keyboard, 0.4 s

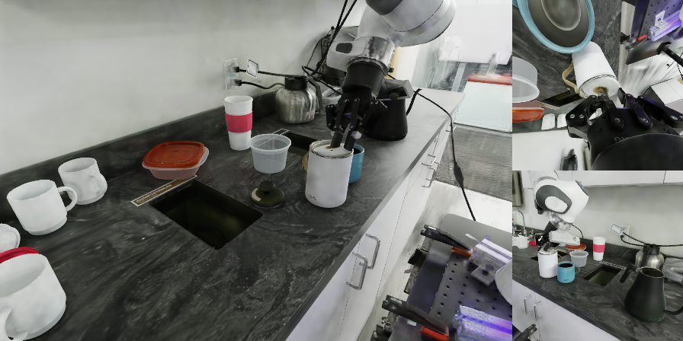R 174 238 537, -34 78 -53, 57 -28 -77, 30. Camera 385, -1 48 88, 100 2 0

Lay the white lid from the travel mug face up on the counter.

> r26 w1 x30
